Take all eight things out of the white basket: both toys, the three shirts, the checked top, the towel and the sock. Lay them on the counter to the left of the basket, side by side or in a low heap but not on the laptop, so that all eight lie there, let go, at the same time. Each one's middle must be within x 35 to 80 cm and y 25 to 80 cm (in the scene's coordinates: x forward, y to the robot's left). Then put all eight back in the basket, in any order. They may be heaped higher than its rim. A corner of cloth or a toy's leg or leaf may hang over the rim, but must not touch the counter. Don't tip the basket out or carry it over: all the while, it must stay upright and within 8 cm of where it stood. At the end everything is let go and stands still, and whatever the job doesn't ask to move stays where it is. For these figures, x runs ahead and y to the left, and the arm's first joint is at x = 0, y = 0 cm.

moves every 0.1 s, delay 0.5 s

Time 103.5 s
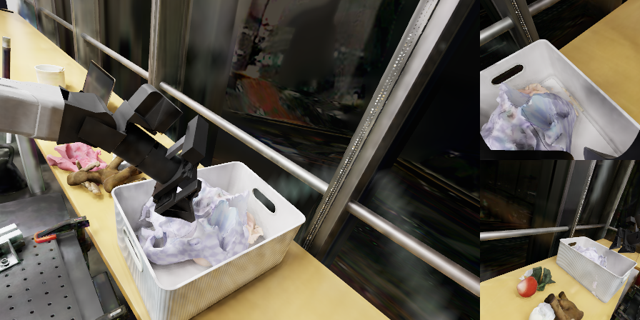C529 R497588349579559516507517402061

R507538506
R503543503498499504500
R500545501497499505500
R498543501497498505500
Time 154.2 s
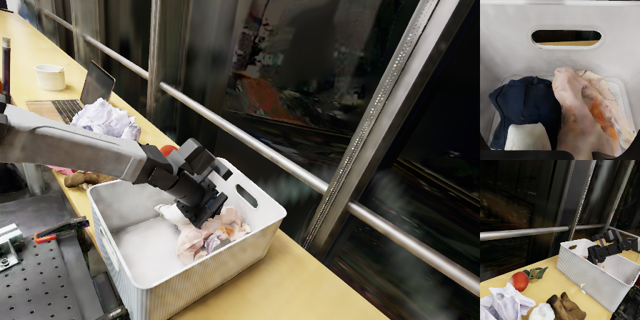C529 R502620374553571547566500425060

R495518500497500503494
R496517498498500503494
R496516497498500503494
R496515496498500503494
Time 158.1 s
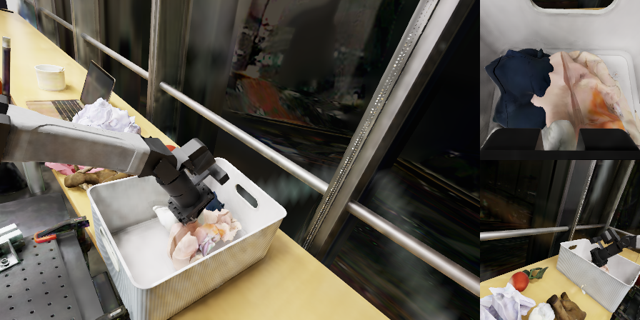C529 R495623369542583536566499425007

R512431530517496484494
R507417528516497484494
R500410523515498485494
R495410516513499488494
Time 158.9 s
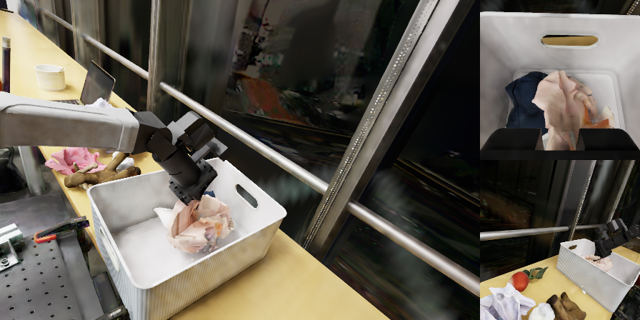C529 R496601373551574544566499425007

R500503498
R502509498
R504507500
R505506501
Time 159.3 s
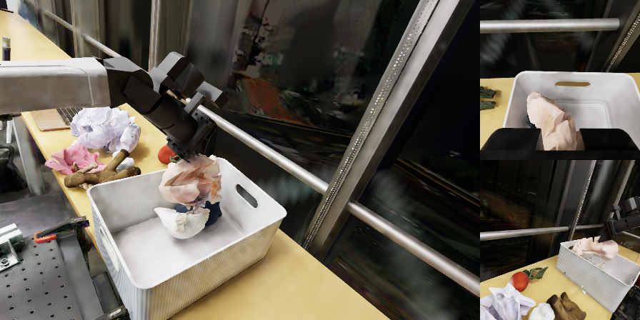C529 R494578376558564551566500425007

R505505501
R505505501
R505505501
R505505501
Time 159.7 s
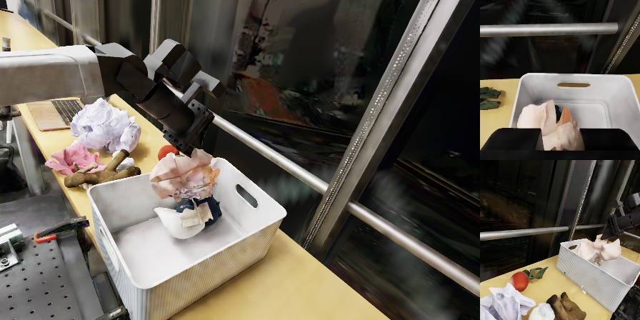C529 R492575375557564551567500425007

R505505501
R504505501
R503506501
R502507501
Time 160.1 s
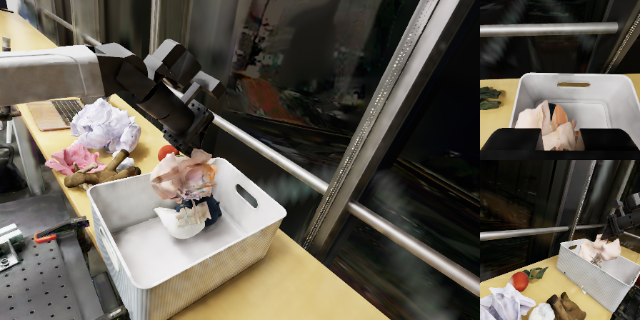C529 R492575375557564551566500425007

R501506500
R501506500
R500504499
hold
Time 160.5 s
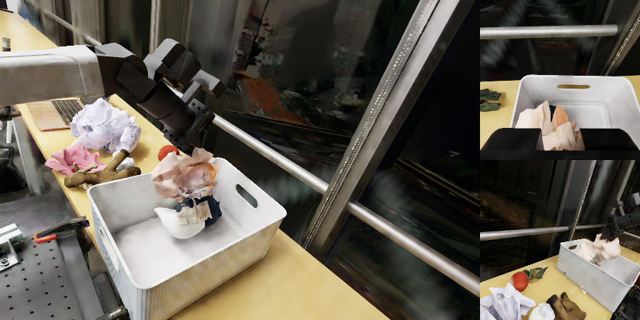C529 R492574376558563552566500425007

hold
R500497500
R500497500
R500497500
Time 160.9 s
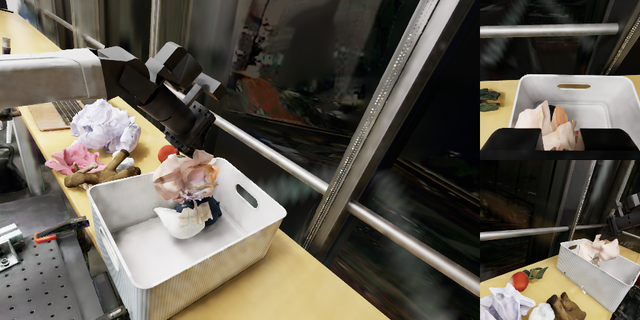C529 R493576376557564551566500425007

R500497500
R500497500
R500497500
R500497500
R500497500
R496483500503500497494
R491469501505499495494
R485449501508498491494
R479429501511497488494
R469414508514495485494
R472426507512496487494
R469427513513495487494
R468444519511494489494
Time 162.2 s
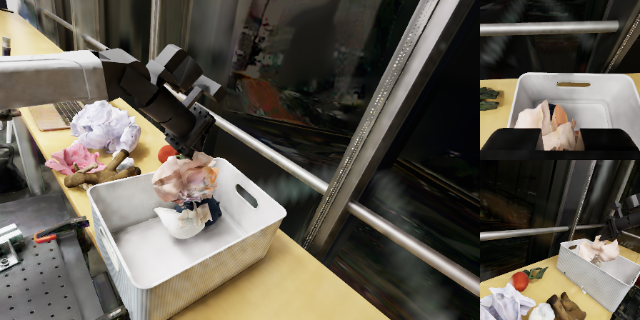C529 R493576376557564551566500425007

R465458524509493491494
R461465527508493491494
R461473528508493493494
R464480528507494494494
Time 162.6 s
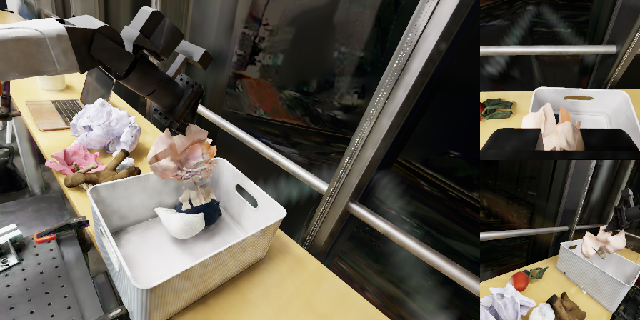C529 R486560378561554558569500427007

R467484528507494494494
R478485518506496495494
R476486518506496495494
R475483520507496495494
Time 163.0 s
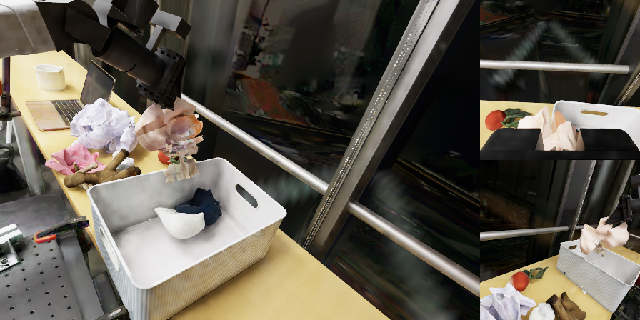C529 R476552387560546566574500433007

R470484525507496495494
R474483519506496496494
R474485521506496496494
R475489522506496496494
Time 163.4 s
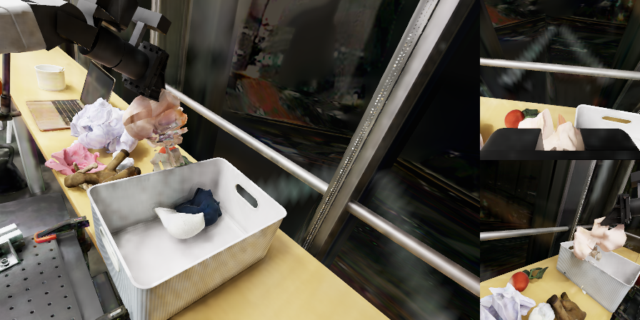C529 R466553397555543572579500439007

R472493527506496496494
R477496522505496497494
R476500525504496498494
R478503527503496498494
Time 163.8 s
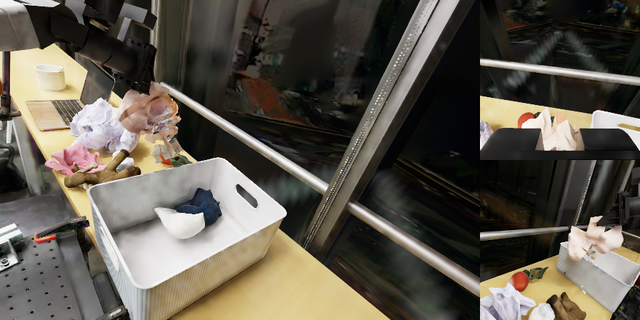C529 R458552404552540575582500443006

R475506533503496498494
R480505527503497498494
R477502528504496498494
R477496528505497498494
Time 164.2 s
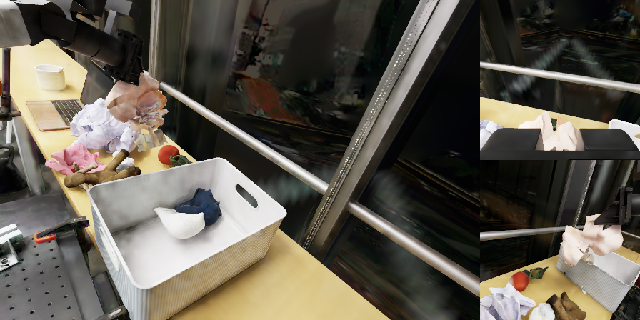C529 R448550412549535580585500448006

R474495532506497497494
R479494526506497498494
R479504524503497499494
R481510524502498500494
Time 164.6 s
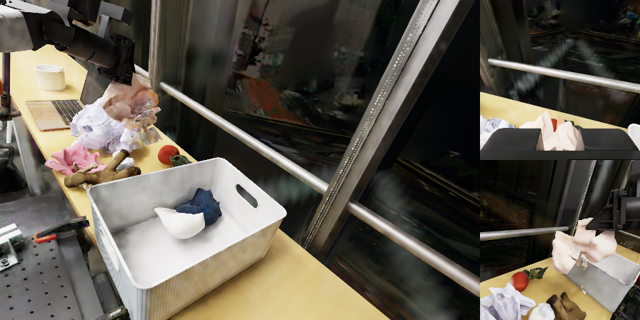C529 R441555420545536582588499452006

R479515528501498500494
R479525525498498501494
R480533520496498502494
R485536515494499503494
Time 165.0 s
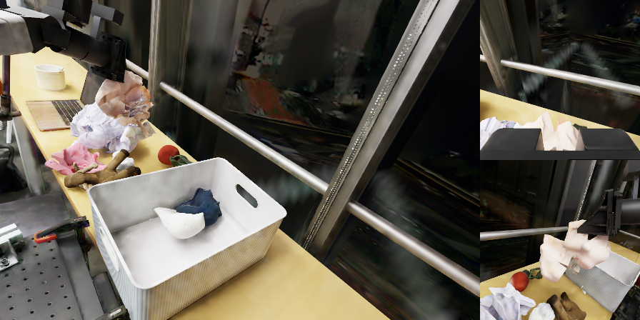C529 R434556427542533584589499455006

R493524509496500502494
R495528506495501503494
R493534504493500504494
R492541503491500505494
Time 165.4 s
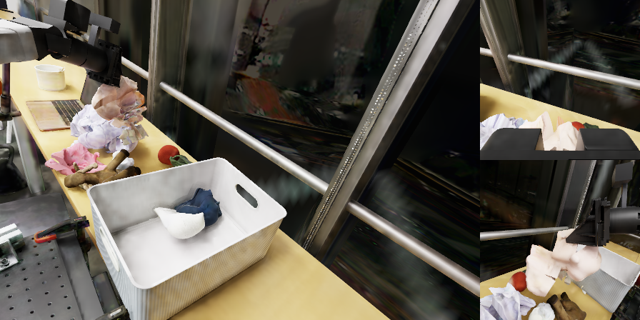C529 R427565435539537584591499458006

R492536502492500504494
R488542502490499504494
R485546502489498504494
R482552503488497505494
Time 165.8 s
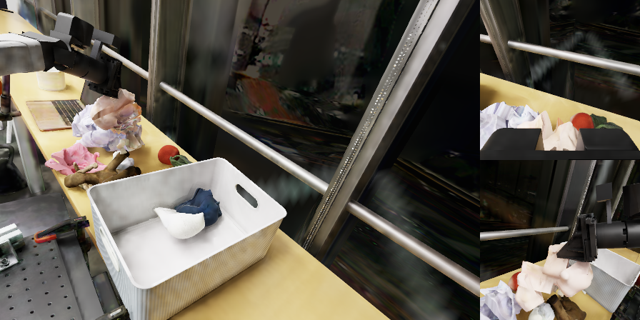C529 R426574438539541582590500457006

R484544501489498504494
R481549501489497505494
R476556501487496505494
R473562503486495506494
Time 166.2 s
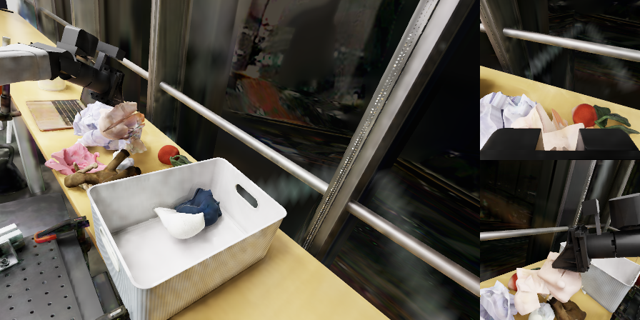C529 R426582439538546580590500457006

R468568504486494506494
R465571503485493506495
R467564500486493505495
R477542497490494504495
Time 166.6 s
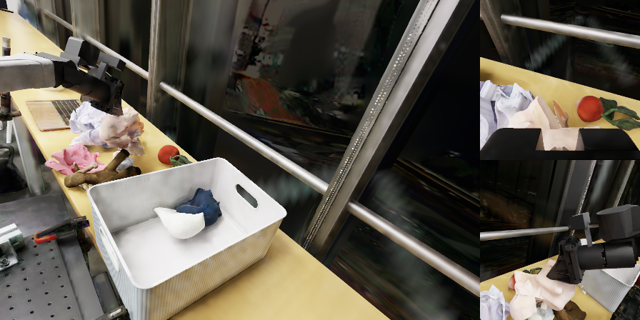C529 R424589441537550578590500457006

R479534497491495504495
R480534498492495504495
R479537498491495504495
R478538497491494504495
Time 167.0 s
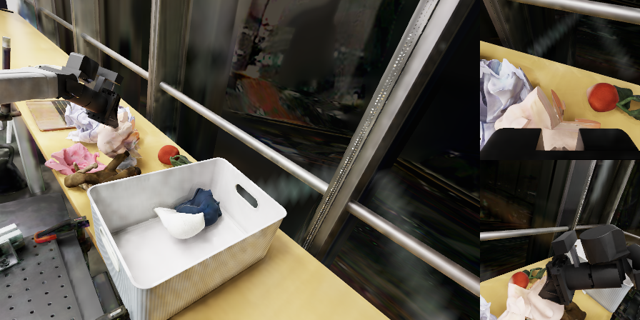C529 R418604444534557574591499459006

R477539497491494504495
R477540496490494505495
R478541496490494505495
R478542496490494505495
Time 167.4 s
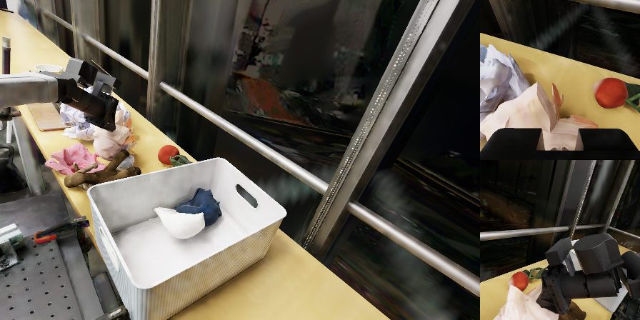C529 R417606445533558574592499460006

R477543494489494505495
R478542493489494505495
R479542492489494505495
R480541491489494505495
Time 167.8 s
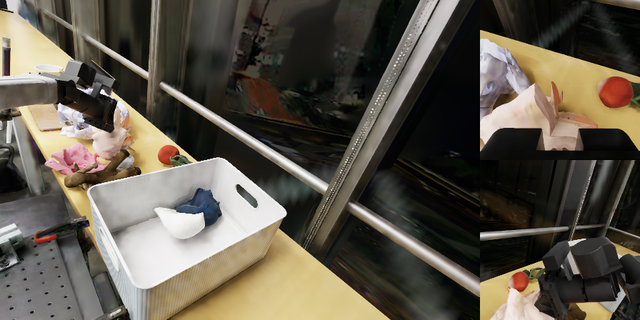C529 R415608446533558575592499461006

R481539490489495504495
R482538490489495504495
R482538490489495504495
R483536490490495504495
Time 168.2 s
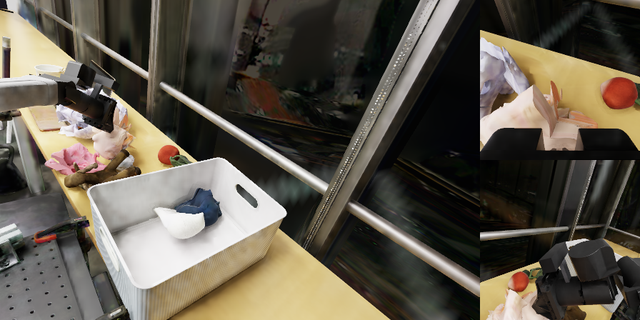C529 R414608447532558575592499461006

R487530491491496503495
R495517493494498502500
R500500500
R500500500500500500500
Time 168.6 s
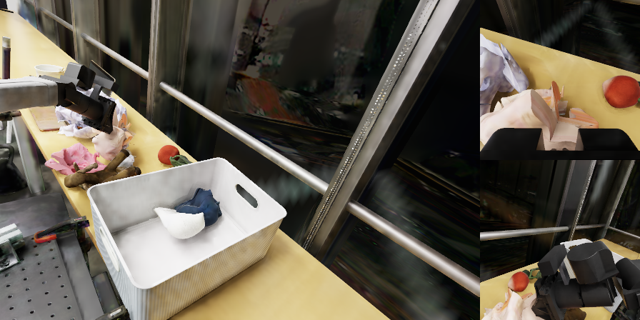C529 R413610447531559575592500462006

R501494503
R502494503
R504493503503501499500
R504492504503501498500
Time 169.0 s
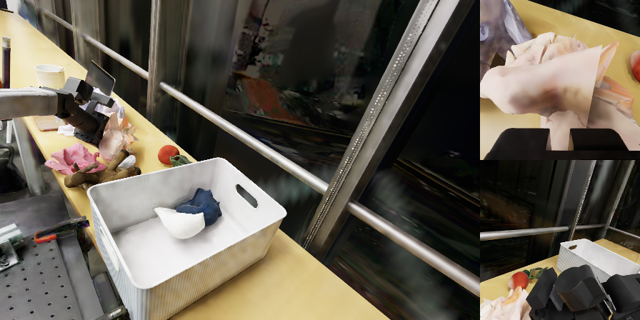C529 R406625443522570567595500469000

R504491505503501498500
R505488506504501498500
R505488506504501498500
R504488506504501498500
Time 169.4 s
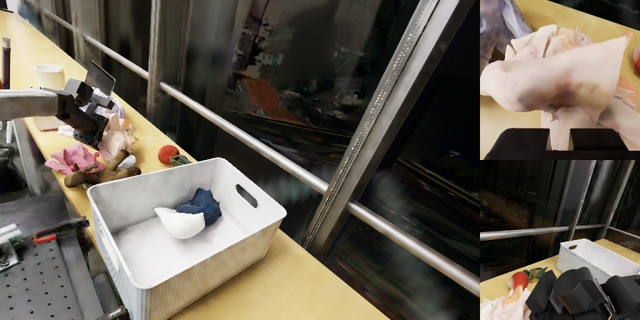C529 R405626443522572566595500469000

R504489506504501498500
R504489506504501498500
R504490505503501499500
R503491503
R502492502
R502496501
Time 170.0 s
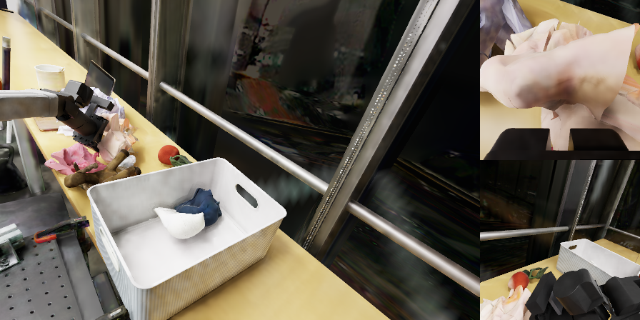C529 R405626443521572566595501469000

R502497500
R501498500
R501501498
R501503497
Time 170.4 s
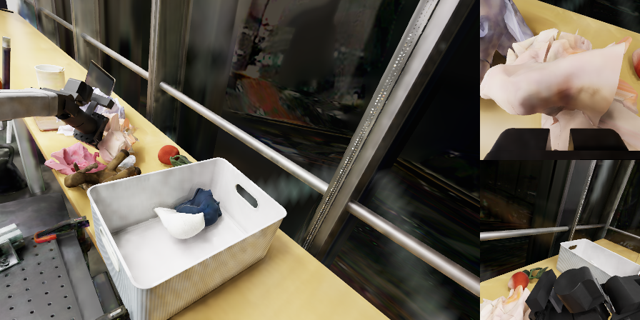C529 R405625444522570568595501469000

R501503497
R500503497
R499503497
R499503497
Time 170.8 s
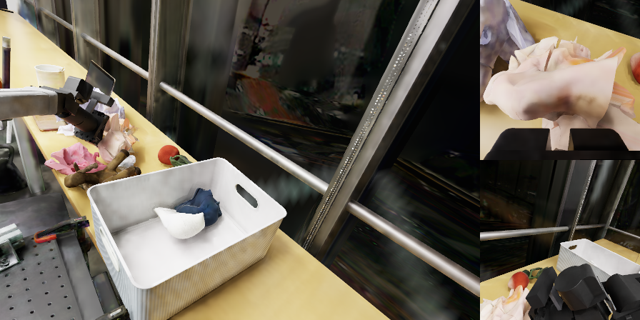C529 R406623445522569569595501469000

R497494489
R494485480
R491468469500500500514
R490443468505500499506
R491420472509498499511
R493429489511498499500
R494432487510497499508
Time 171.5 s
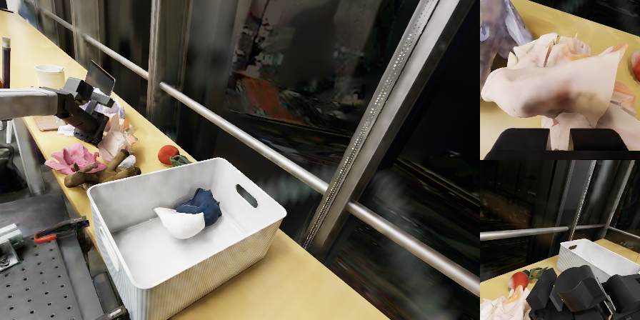C529 R405625442522571567595500469000

R497443479505495499511
R499446469501493500515
R501438466500491500519
R502431464501491500511
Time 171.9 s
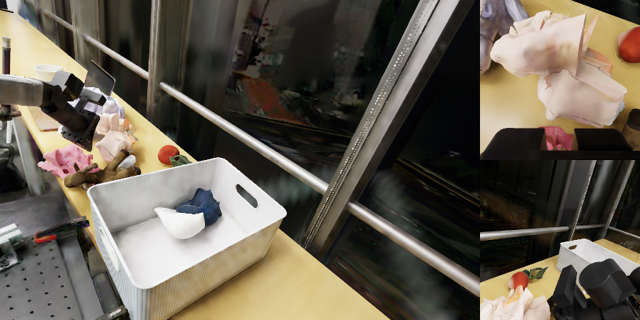C529 R404611430522572566595499469015

R505428464502491500520
R505426464503491500511
R502433466502491500516
R500442468501491500507
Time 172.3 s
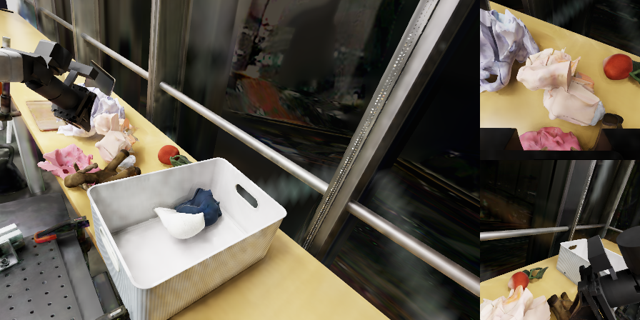C529 R403596425521569570596500471029

R497464476499492500505
R495484483498494501500
R495497488497496501500
R496499492498497501500
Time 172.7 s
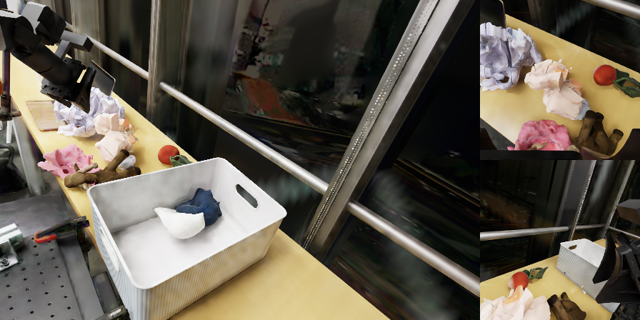C529 R407573415518566573597500477055

R497496495499497501500
R497495496
R498494498
R500493500
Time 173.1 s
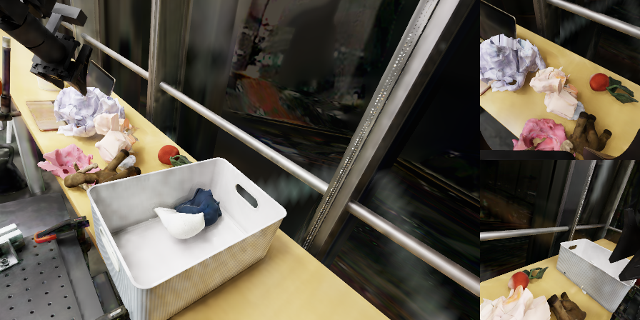C529 R407564411515565574598499480059

R501494500
R501495501
R500497500
R500498500
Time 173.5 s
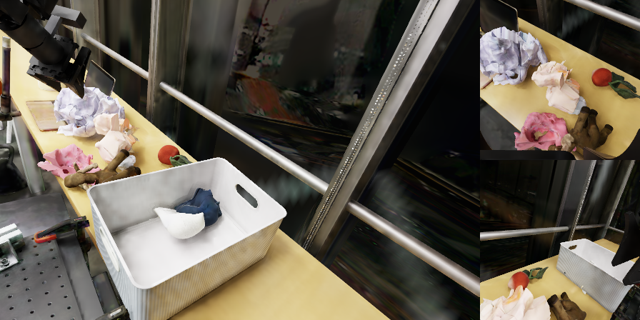C529 R406565409513568572598500482059

R500498500
R500498500
R500498500
R500498501
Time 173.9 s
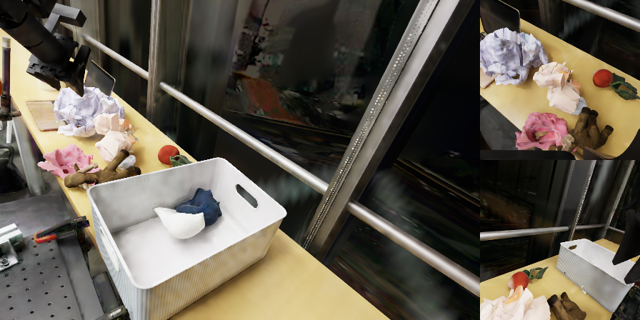C529 R406564409512567573599500483059

R500498501
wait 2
R499511509502505499500
R499523517504509499500
R499536524504513499500
R498542530505516499500
R498541533506517499500
R500542535507518498500
R502546536506519498500
R502555536504520498500
R502552527501515499500
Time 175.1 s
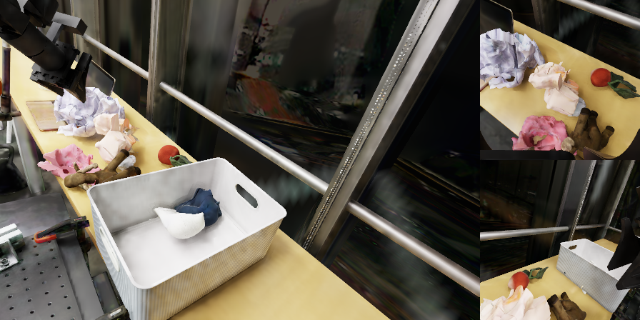C529 R406570411517566573597500477059

R501554524500515499500
R502550522501515499500
R501548523502516498500
R499549521501514499500
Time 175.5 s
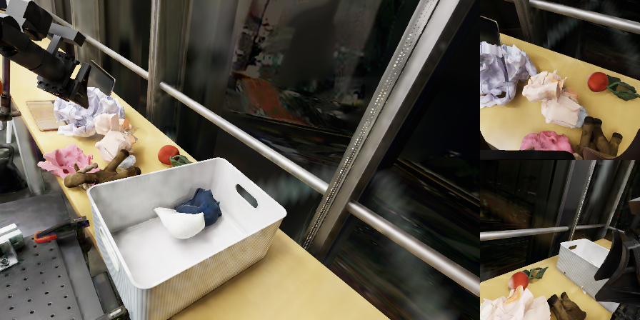C529 R405578421531558575593500462059

R499542514499510499500
R500536512499509499500
R501530511500509499500
R500529512500508499500
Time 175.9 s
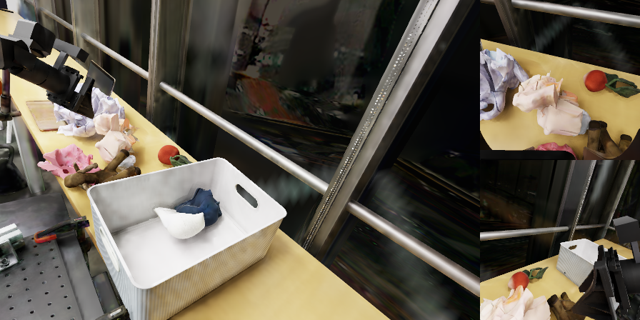C529 R405587427540556573587501451059

R497530512500507499500
R496529511499506499500
R496528510499506499500
R497527510499506499500
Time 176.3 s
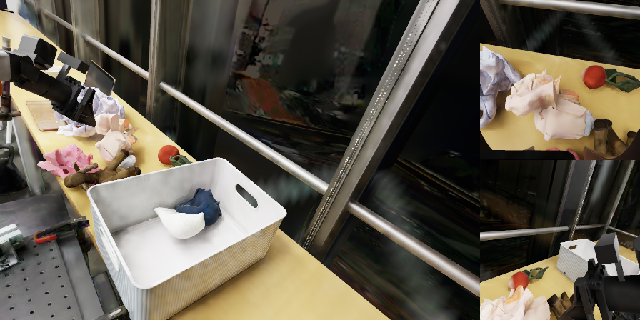C529 R405594430546555570583500445059

R498528509499506500500
R498527507499505500500
R497525505498504500500
R497523504498503500500
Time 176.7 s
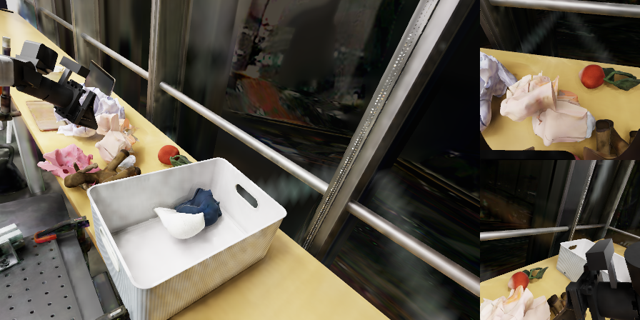C529 R405597432550554568581500441059

R497523504498502500500
R496523504498502499500
R496523504498502499500
R496522502497501500500
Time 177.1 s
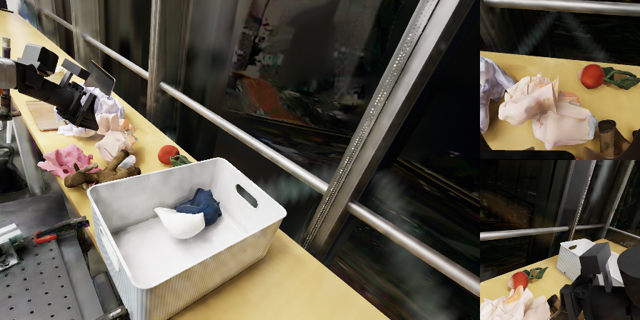C529 R405599434552553567579501439059

R498516501
R500506500
R502498499
R502496499
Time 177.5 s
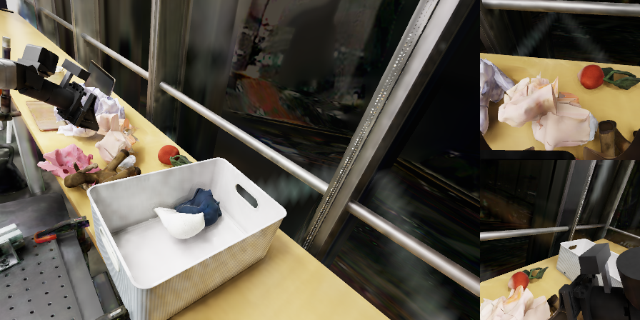C529 R405600435553552567578501438059

R501496499
R501496499
R502496499
R501496499
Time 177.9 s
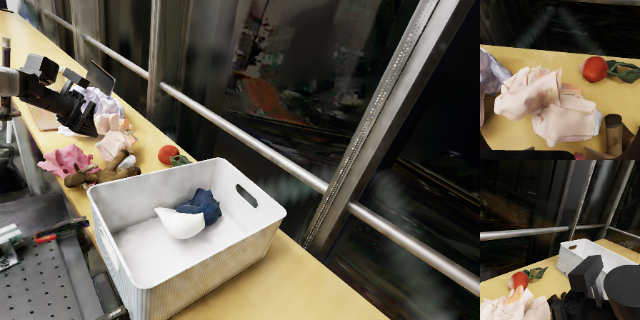C529 R404605435553554565578499438059

R501496499
R501496499
R501496499
R500497499
R504508505
R509520510499500501500
R513529516
R516537520498499501500
R516543518496498502500
R509537512496497501500
R506529511497497501500
R504522512498497501500
R504520514499497501500
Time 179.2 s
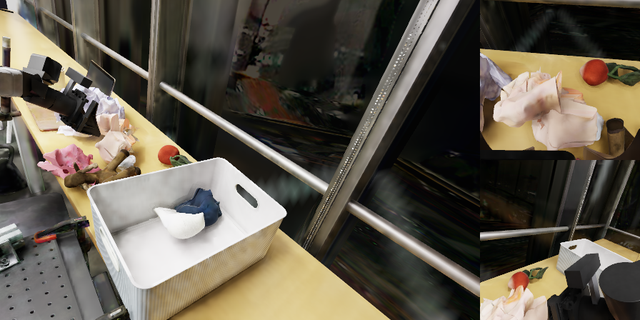C529 R406606438554553566577500437059

R505523511497497501500
R506527506496497500500
R506528505495497500500
R505528504495497500500
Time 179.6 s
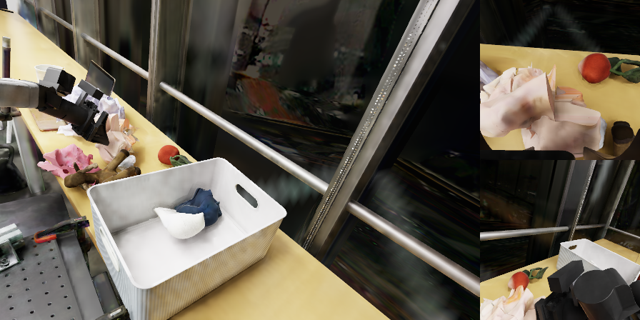C529 R410613441554555564577500436059

R505527506495497501500
R504526504495497501500
R503524502495497501500
R501524499494497501500
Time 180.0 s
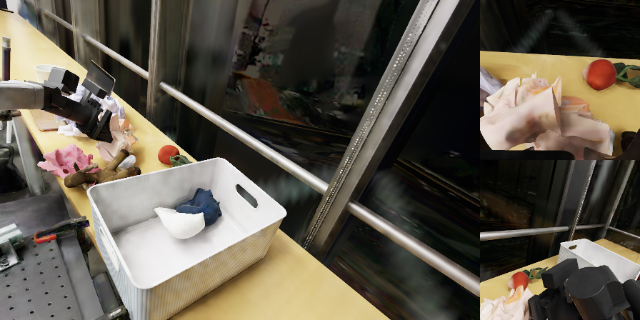C529 R412614444554553565577501436059

R500523498494497500460
R500523498495497500460
R500524498495497500460
R500523498495498501476
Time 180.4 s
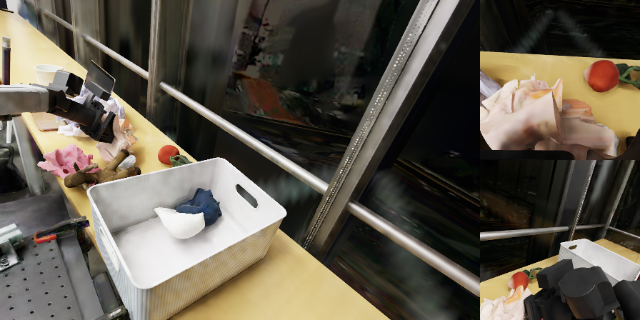C529 R413615447553553566577502436059

R500520498496499501491
R499515498497499501492
R499513497496499501492
R499513496496499501492
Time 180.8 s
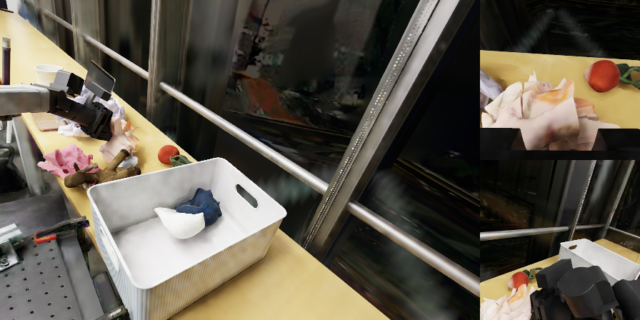C529 R413615447553553566578501437017

R499512496496500501492
R499512495496500501492
R499511495496500501492
R500511495496500501492
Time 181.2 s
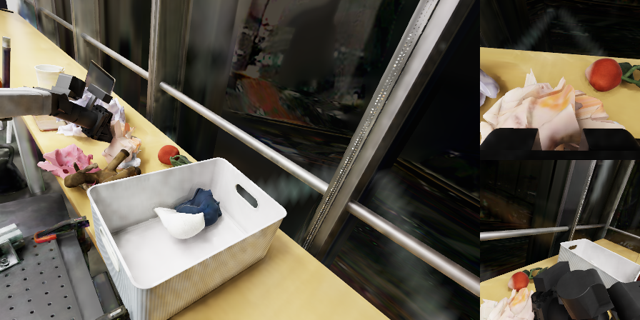C529 R413617447553554566578501437009

R500511495496500500492
R500510495496500500492
R500510494496500500492
R500510494496500500492
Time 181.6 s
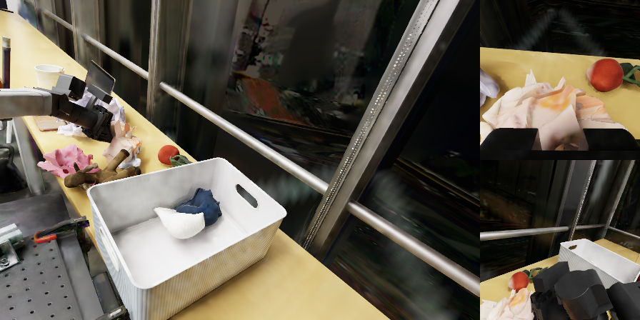C529 R413618448552553566578501438009

R500510495497500500492
R500509495497500500492
R500509495497500500492
R500509495497500500492
R500509495497500500492
R500509495497500500492
R500508495497500500492
R500508495497500500492
R500509495497500500492
R500508495497500500492
R500509495497500500492
R499500494
R499491493498500500492
R499477490499500499492
R498463487
R498450483500499498492
R497436482502499497492
R498421484506498497492
R499422494510499497492
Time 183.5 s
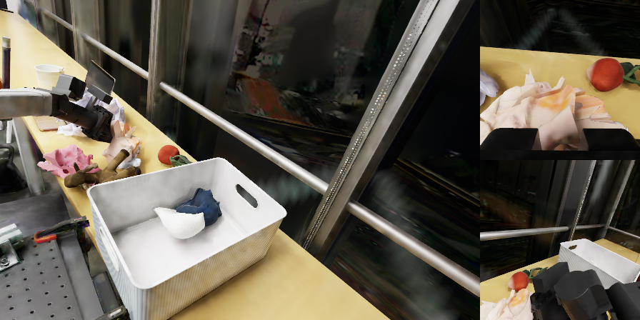C529 R413618448552554566578501438009

R499422503515499497492
R500423511518500496492
R501423514520500496492
R501422516521500497492
